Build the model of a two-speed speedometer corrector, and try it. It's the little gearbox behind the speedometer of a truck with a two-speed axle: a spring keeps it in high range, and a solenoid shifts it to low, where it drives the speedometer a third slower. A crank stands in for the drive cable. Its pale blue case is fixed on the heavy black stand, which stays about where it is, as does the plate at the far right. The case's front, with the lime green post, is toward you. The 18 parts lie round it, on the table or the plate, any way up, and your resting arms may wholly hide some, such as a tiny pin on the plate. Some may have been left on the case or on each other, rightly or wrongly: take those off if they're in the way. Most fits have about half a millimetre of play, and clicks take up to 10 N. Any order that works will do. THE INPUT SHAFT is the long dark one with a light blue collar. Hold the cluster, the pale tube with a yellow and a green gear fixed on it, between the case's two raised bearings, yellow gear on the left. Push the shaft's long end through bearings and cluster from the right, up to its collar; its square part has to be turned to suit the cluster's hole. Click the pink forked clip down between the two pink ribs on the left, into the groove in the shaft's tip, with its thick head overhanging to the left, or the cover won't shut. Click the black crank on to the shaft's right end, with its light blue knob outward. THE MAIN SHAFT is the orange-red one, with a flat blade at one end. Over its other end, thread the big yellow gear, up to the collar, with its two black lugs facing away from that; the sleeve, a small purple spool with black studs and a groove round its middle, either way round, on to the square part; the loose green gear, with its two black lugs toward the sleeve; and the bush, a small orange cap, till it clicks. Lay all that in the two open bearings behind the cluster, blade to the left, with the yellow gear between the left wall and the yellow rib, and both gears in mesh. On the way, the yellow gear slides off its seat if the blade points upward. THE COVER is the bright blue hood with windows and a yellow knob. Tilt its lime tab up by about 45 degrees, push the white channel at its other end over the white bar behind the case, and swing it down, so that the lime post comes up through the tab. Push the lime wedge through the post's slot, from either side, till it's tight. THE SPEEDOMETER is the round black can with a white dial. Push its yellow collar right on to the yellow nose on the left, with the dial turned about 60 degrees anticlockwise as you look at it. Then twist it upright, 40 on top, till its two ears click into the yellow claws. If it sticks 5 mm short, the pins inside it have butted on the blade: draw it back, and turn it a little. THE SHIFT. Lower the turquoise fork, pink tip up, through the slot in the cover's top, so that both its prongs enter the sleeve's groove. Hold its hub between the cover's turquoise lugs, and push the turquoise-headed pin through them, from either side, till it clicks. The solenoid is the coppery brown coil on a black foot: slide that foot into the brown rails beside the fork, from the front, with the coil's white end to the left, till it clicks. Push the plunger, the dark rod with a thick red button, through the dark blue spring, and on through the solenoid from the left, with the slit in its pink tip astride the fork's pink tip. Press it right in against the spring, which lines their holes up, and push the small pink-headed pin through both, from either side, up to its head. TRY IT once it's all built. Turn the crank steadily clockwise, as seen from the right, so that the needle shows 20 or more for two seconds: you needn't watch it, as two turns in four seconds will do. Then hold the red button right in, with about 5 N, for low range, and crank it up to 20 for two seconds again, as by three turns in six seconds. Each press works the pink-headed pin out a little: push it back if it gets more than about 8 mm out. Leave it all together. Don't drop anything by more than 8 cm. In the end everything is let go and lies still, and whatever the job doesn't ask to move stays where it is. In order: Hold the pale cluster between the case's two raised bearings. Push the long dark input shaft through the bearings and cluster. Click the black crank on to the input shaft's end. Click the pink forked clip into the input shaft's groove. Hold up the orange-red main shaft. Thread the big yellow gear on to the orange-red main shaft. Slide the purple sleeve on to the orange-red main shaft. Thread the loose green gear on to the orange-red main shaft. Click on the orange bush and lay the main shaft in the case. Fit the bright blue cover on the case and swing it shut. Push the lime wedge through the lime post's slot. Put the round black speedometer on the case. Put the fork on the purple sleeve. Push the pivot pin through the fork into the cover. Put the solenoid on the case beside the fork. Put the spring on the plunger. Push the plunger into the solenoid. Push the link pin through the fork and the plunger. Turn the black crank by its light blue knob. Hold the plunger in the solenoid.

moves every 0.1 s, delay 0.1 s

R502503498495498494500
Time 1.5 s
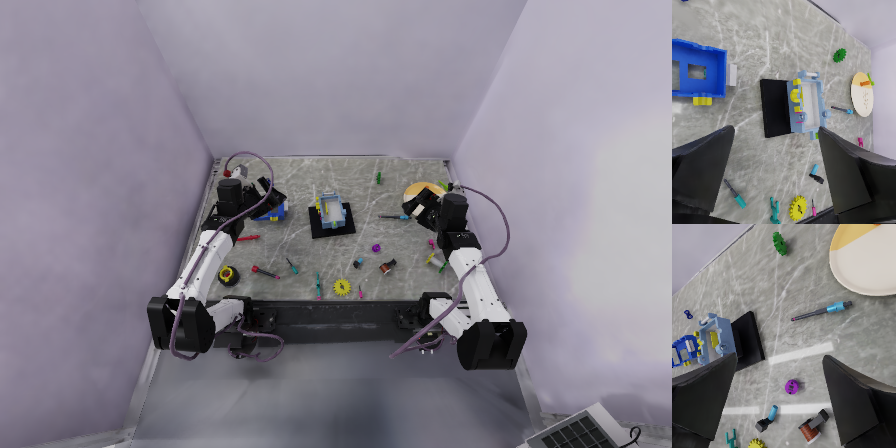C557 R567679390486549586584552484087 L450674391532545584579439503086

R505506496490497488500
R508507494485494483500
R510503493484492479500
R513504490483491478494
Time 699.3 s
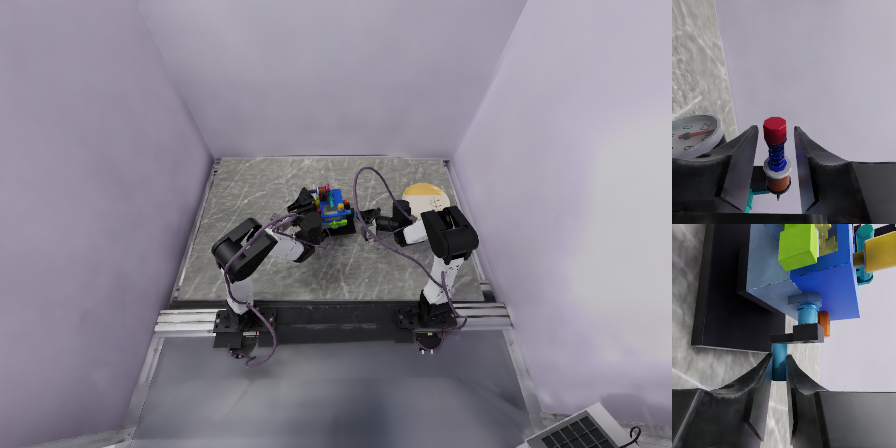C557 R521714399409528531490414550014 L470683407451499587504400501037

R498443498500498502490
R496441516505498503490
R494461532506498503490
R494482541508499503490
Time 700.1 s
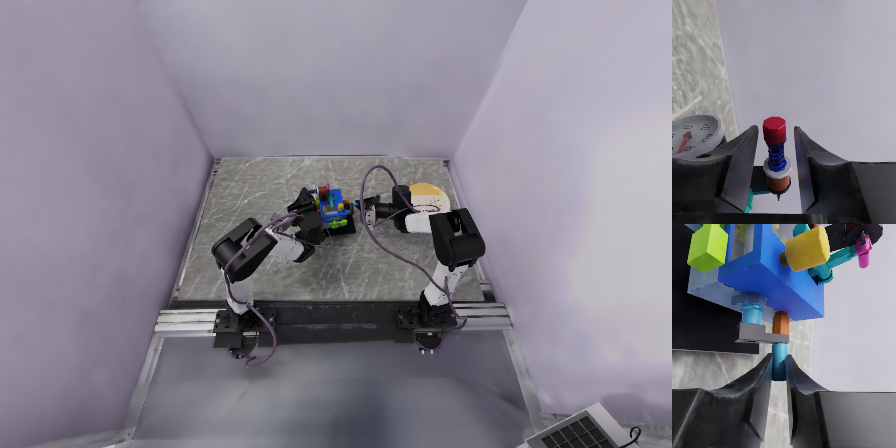C557 R519707409409528531491414550014 L470683407451499587504400501037

R501539490
R502531489
R503527479
R506524470496501498490
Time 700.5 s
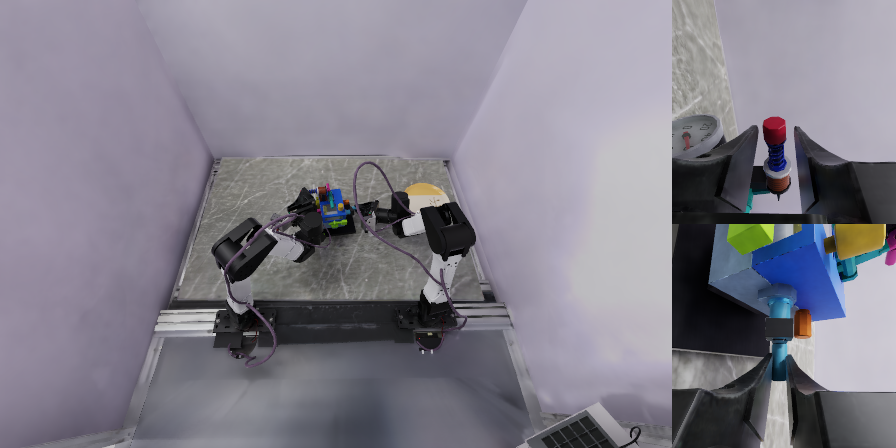C557 R519712408407522530493410543014 L470683407451499587504400501037

R508509462494502498490
R508492457492500498490
R506467466494500499490
R502448477496498501490
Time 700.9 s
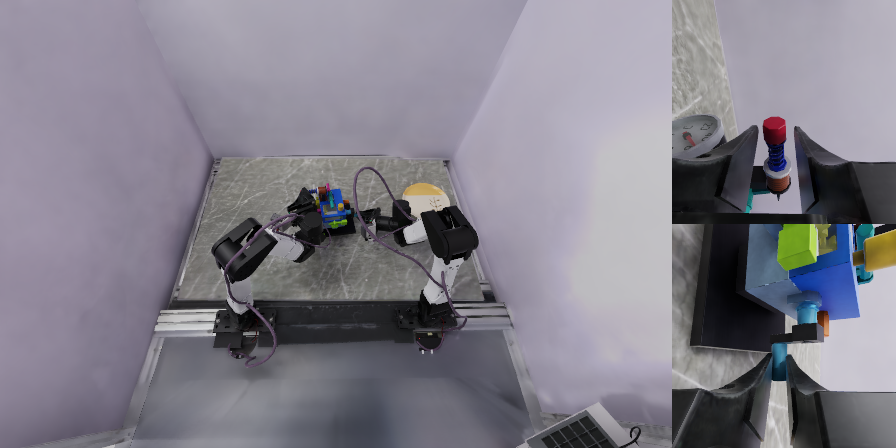C557 R521714399409529531490414550014 L470683407451499587504400501037

R498442497500497502490
R496441515505498503490
R494461532507498503490
R493480541509499503490
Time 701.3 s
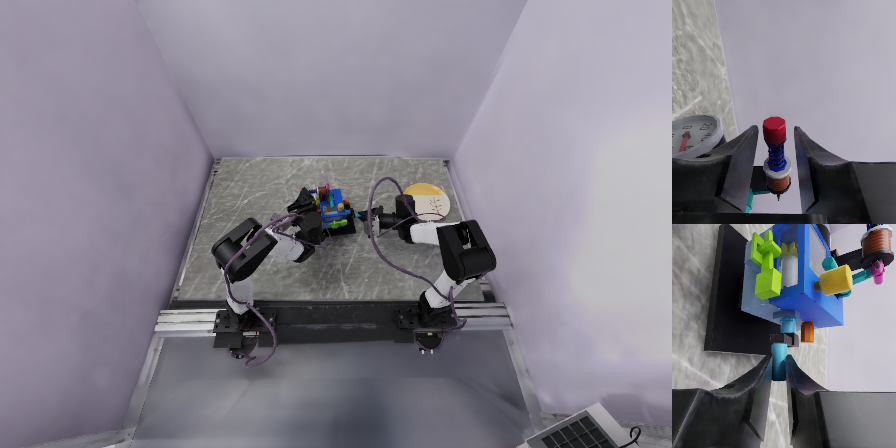C557 R520701400409529530490416553014 L470683407451499587504400501037

R495513531505499502490
R497529520504498502490
R498531511503498502490
R500538499
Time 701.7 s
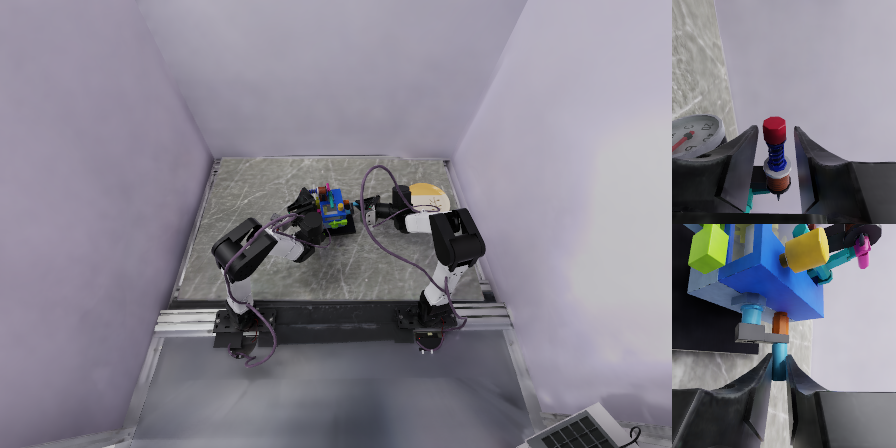C557 R519707409409527531491413549014 L470683407451499587504400501037

R501541490
R502532489
R504527479
R506523470496501498490
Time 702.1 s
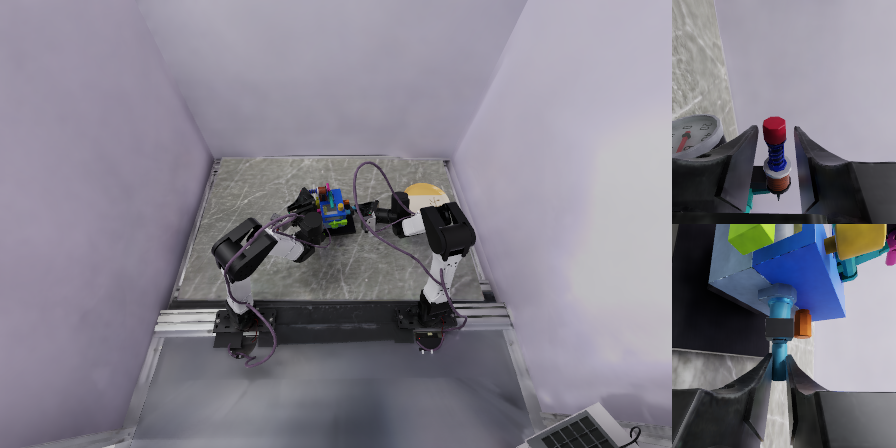C557 R518711409407522530493410544014 L470683407451499587504400501037

R508510462493502498490
R508492457492501498490
R506467467493500499490
R502447476496498501490
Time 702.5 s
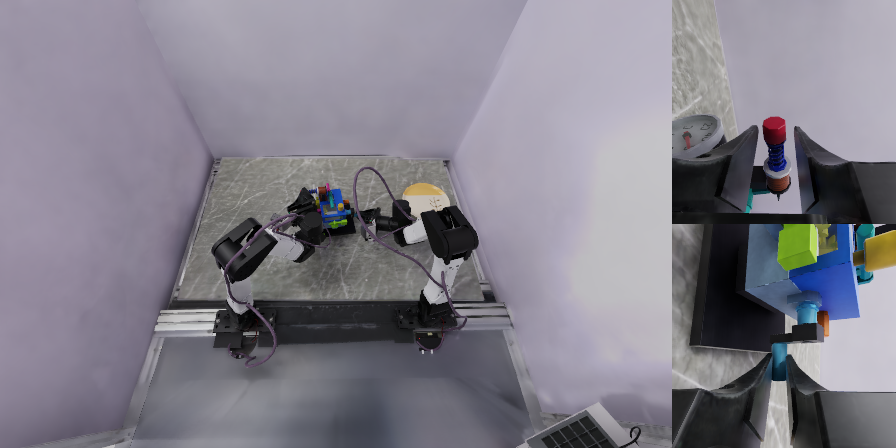C557 R521714399410529532490414550014 L470683407451499587504400501037

R498446495500497502490
R496448511505497504490
R495463521506498504490
R496477523506499503490
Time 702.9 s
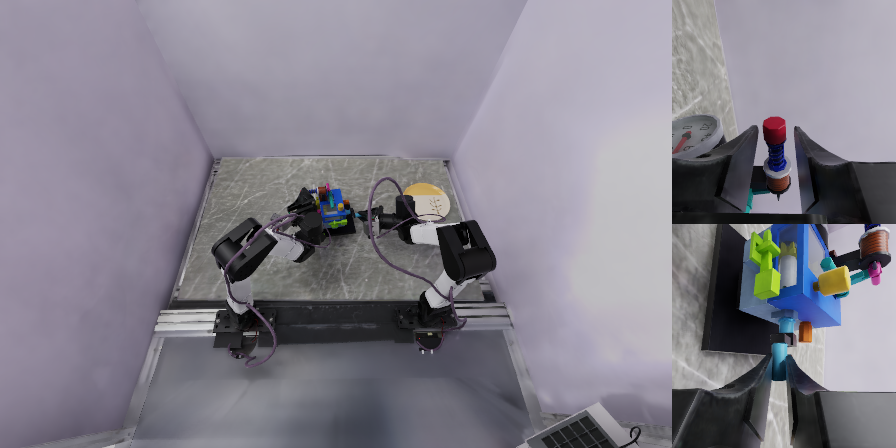C557 R521701399409528530490415551014 L470683407451499587504400501037

R497494514503499501490
R498498509502498502490
R498500508502498502490
R499501508502498502490
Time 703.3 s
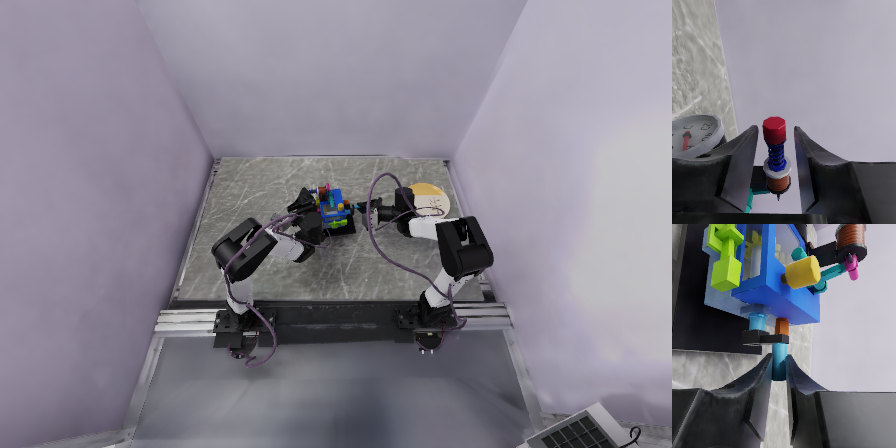C557 R520701404409528531491414550014 L470683407451499587504400501037

R499502507
R499502505
R500501503
hold
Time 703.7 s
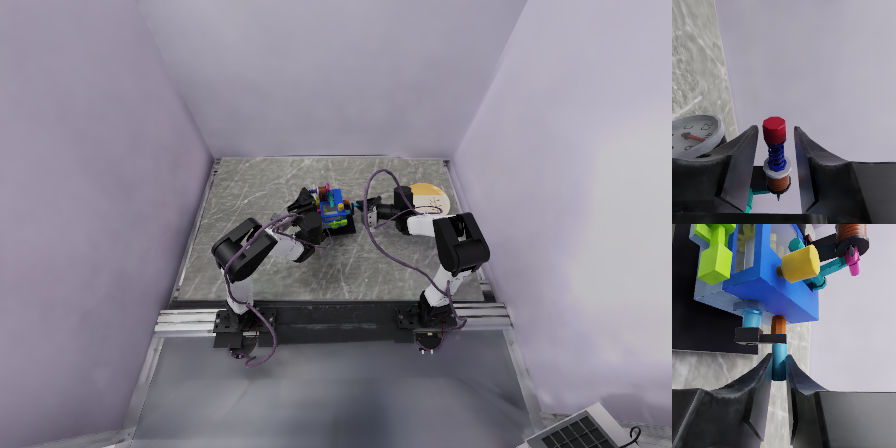C557 R519702406409527531491413549014 L470683407451499587504400501037

hold
hold
hold
hold
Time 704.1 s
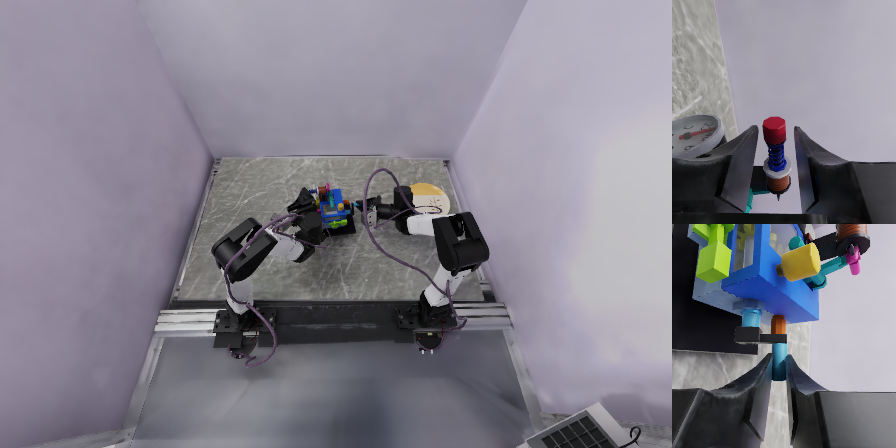C557 R519702406409527531491413549014 L470682407451499587504400501037

hold
hold
hold
hold
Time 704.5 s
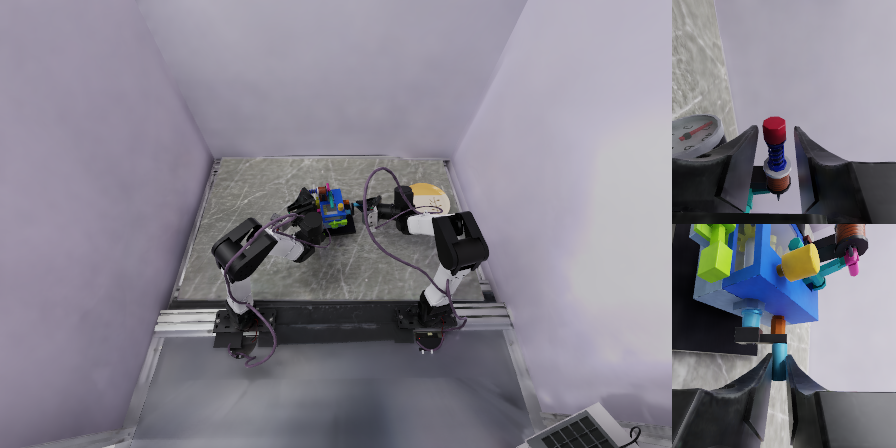C557 R519702406408526530491413549014 L470682407451499587504400501037

hold
hold
hold
hold
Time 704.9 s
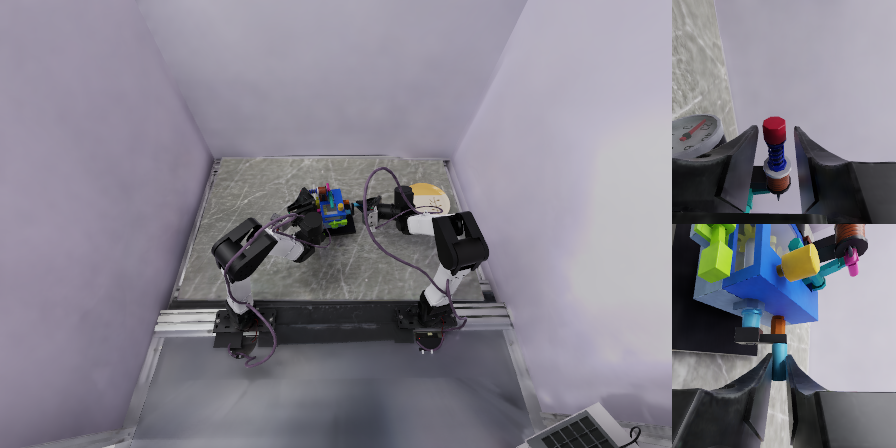C557 R519702406408526530491413549014 L470682407451499587504400501037

hold
hold
hold
hold
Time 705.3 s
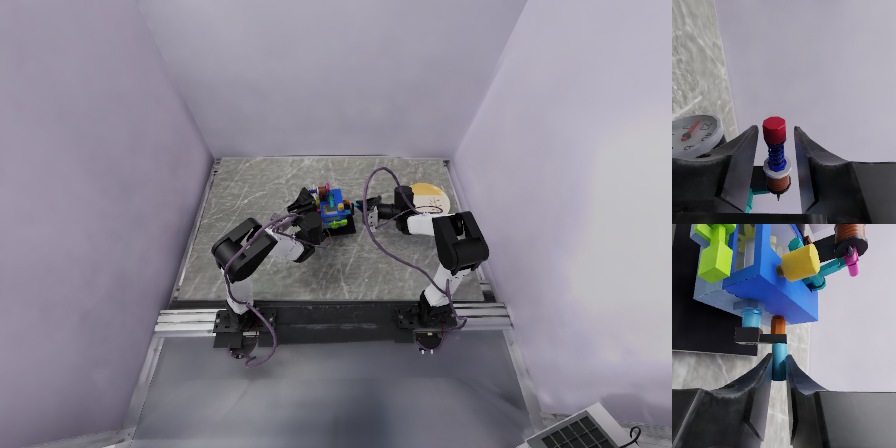C557 R519702406408526530491413549014 L470682407451499587504400501037

hold
hold
hold
hold
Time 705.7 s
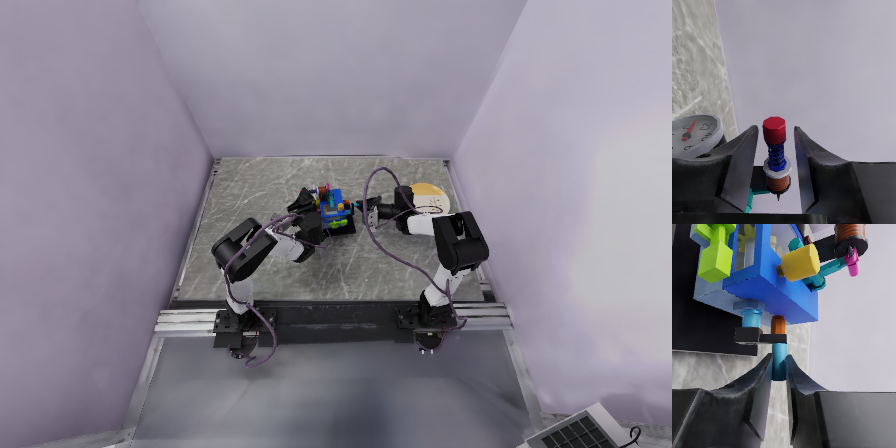C557 R519702406408526530491413549014 L470682407451499587504400501037

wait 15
L501500500500500500462
L500500500500500500462
L500500500500500500474
L500500500500500500479
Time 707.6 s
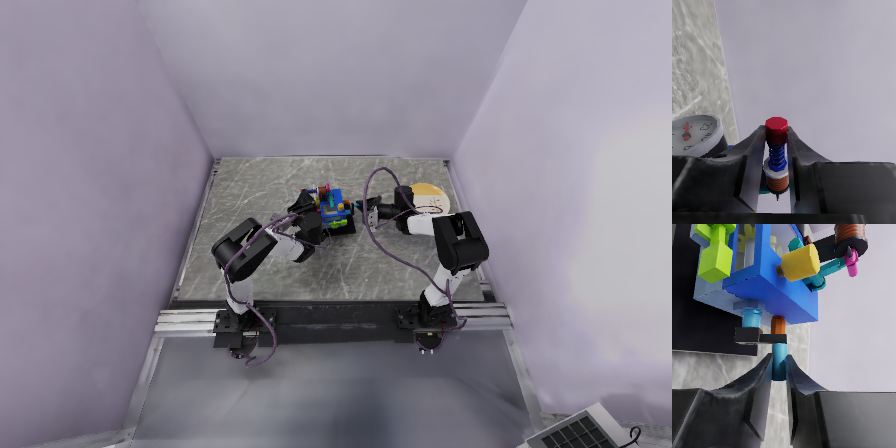C557 R519702406408526530491413549014 L470682407451499587504400501021

L500500500500500500479
L500500500500500500479
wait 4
L506501500500502500490
L511501500500504500490
L515501500500505500490
L519501500500507500490
L524501500500508500490
L529502500500510500490
L533502500500511500490
L536502501500513500490
L538502501500513500490
L538502501500513500490
L539502501500513500490
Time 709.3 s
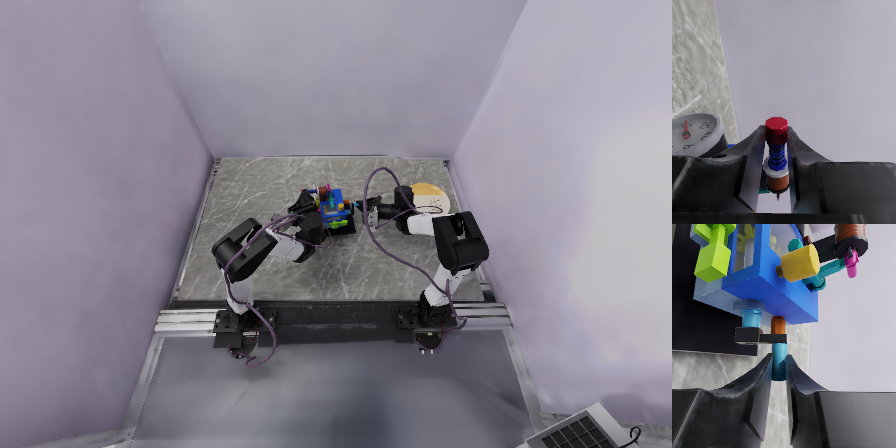C557 R519702406408526530491413549014 L471682407452499588504400501021

L539502501500513500490
L540502501500512500490
L540502501500512500490
L540502501500512500490
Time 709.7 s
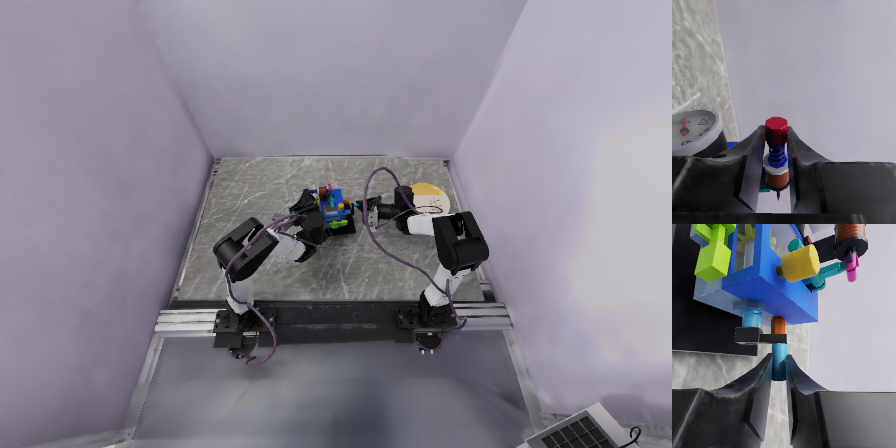C557 R519702406408526530491413549014 L473683407452499588504400501021

L540502501500513500490
L539502501500512500490
L538502501500512500490
L537502501500512500490
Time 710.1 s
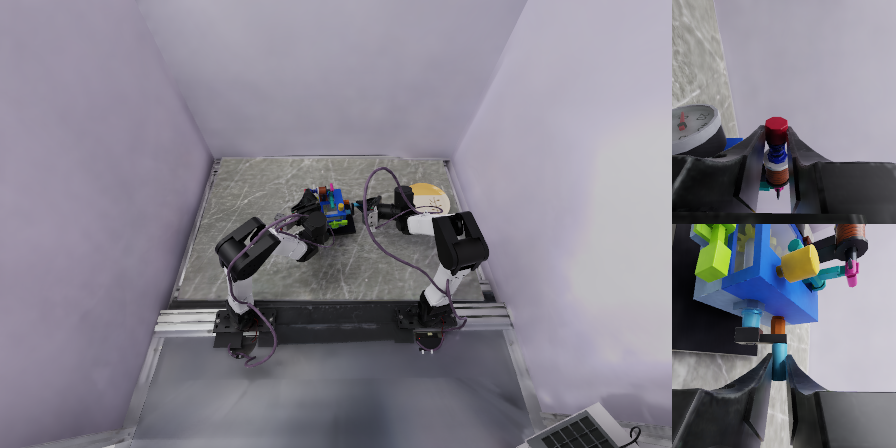C557 R519702406408526530491413549014 L474683408452499588504400501021

L535502501500512500490
L535502501500512500490
L535502501500512500490
L534502501500513500490
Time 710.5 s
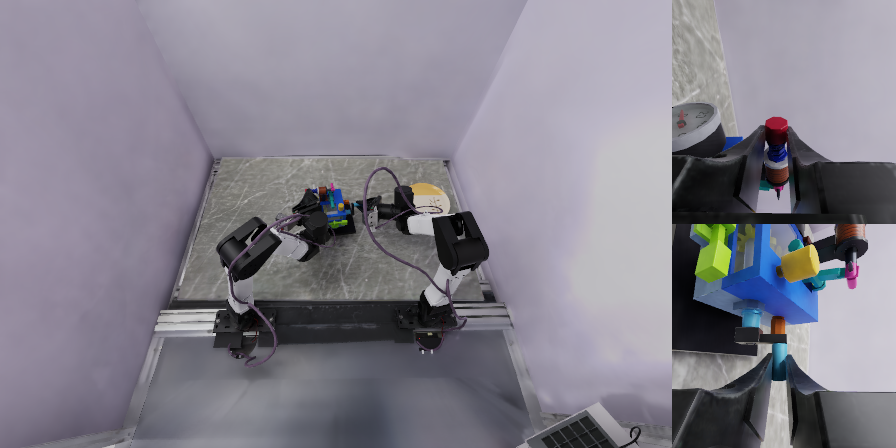C557 R519702406408526530491413549014 L474683408451499587504400501021

L534502501500514500490
L534502501500514500490
R499513507 L531502502500513500490
R497526514 L528502502500511500490
R497528516 L528502502500511500490
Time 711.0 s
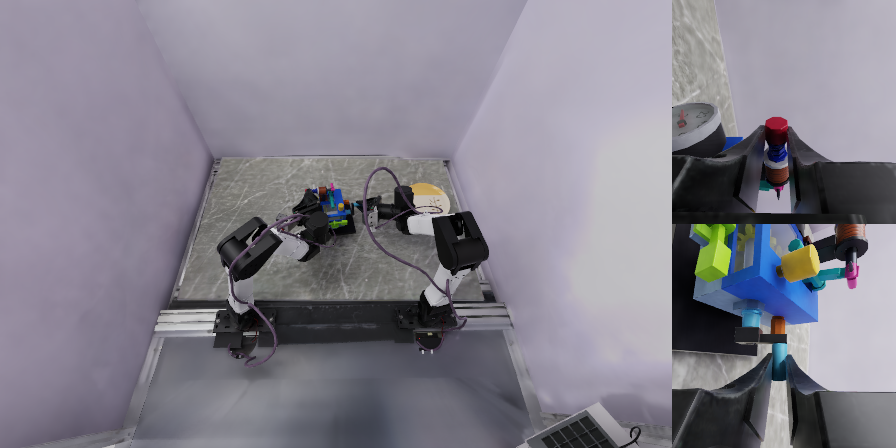C557 R519703407408525530492412547014 L474683408450499587504400501022

R499538507 L526502502500510500490
R501543495497500499490 L524502502500509500490
R501544489 L522503502500509500490
R503539479496501499490 L520503502499508500490
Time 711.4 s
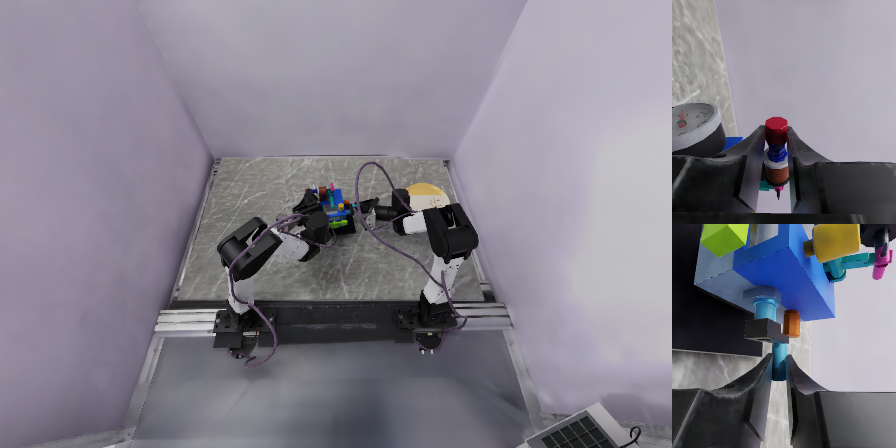C557 R519712408407523530492411545014 L474683407450499587504400501022

R504530470495501498490 L518503502499507501490
R505509468494502498490 L518503502499507501490
R504491468494501498490 L518503502499507501490
R504484475494502498490 L518503502499507501490
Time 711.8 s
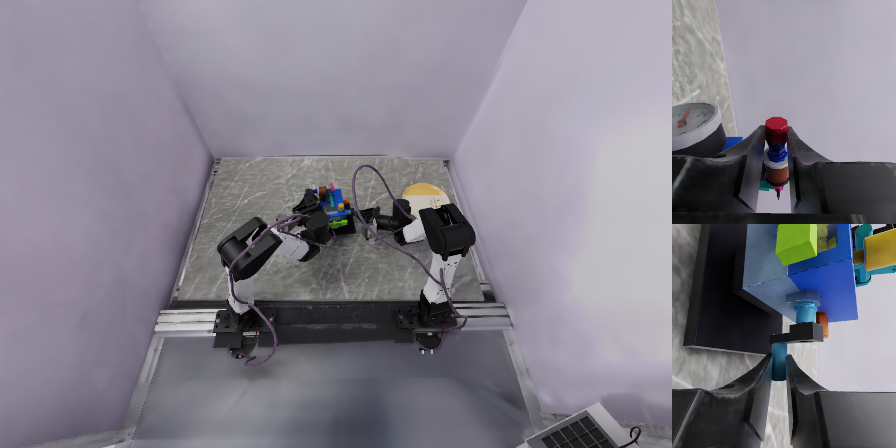C557 R521715401408524530492412546014 L474683407450499587504400501022

R502471484495501499490 L518503502499507501490
R499460494 L519503502499507501490
R498456500 L518503502499507501490
R496454512 L518502502499507501490
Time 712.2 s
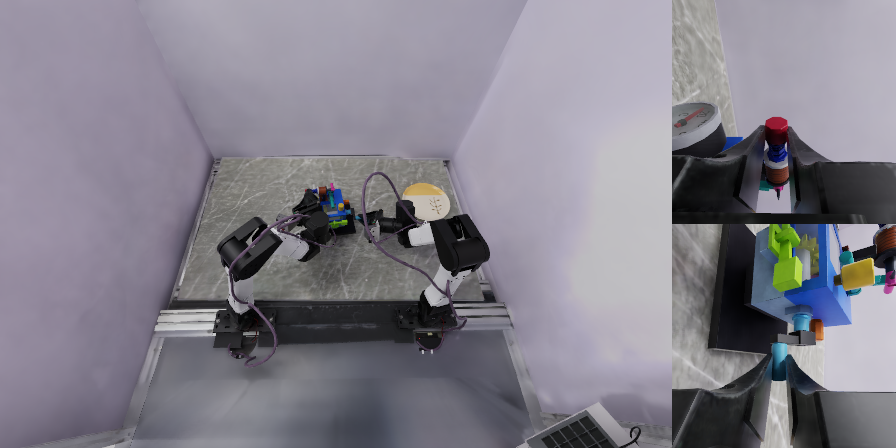C557 R521705397408526530491413549014 L474683407450499586504400501022

R495458523 L517502502499507501490
R495485525 L517502503500508501490
R494497530 L517503503500508501490
R494513530503499502490 L518503503500508501490
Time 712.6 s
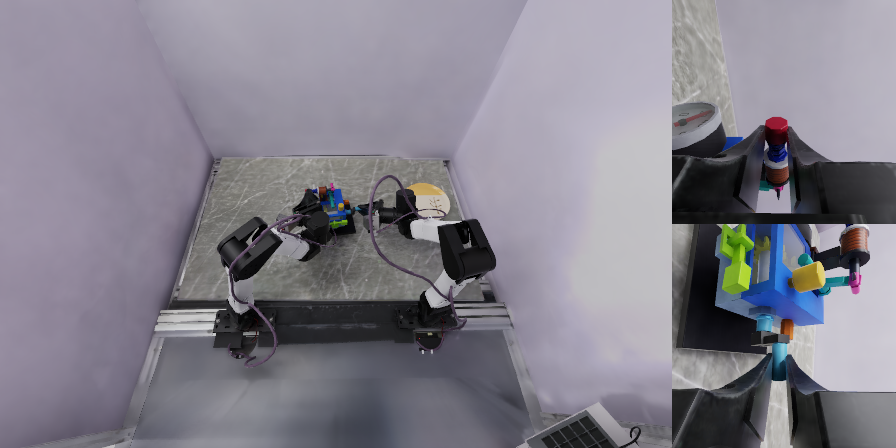C557 R520701403409528530490415551014 L474683407450499586503400501022

R495528524503499502490 L517503503499508501490
R496535516 L517502503499508501490
R498543504 L518502503499508501490
R500550494 L518502503499508502490
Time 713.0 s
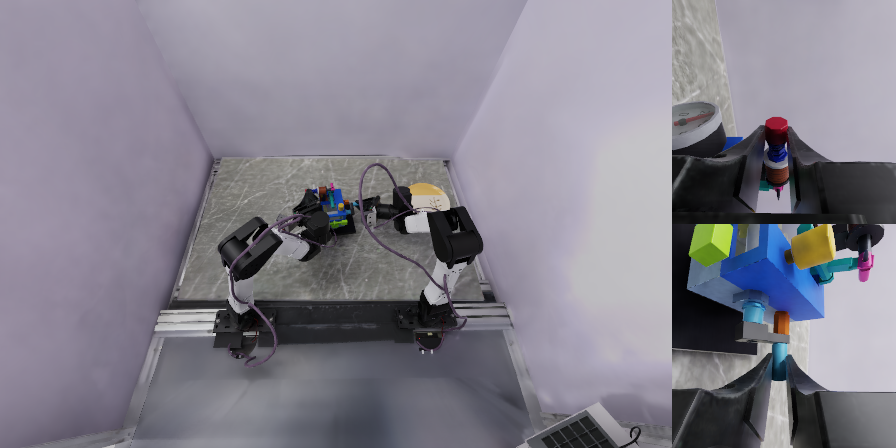C557 R519707409408525530492412547014 L474683407449499586503400501022

R501543490 L518502503499508502490
R502533480496501499490 L517502503499508502490
R503527472494501498490 L518502503499508502490
R505512466492502497490 L517502503499508502490
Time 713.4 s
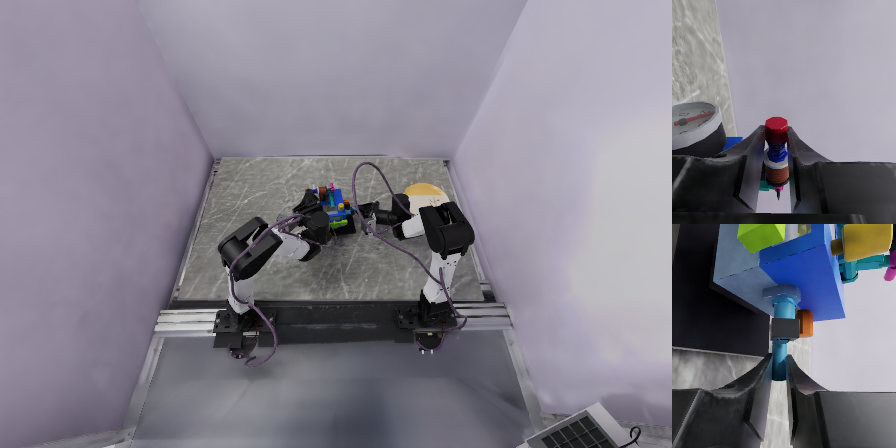C557 R520714406407522531493410543014 L474683407449499586503400501022

R505494465492501498490 L518502503499508502490
R503485472493501498490 L517502503499508502490
R501471482495500499490 L517502503499508502490
R498459492 L518502503499508502490
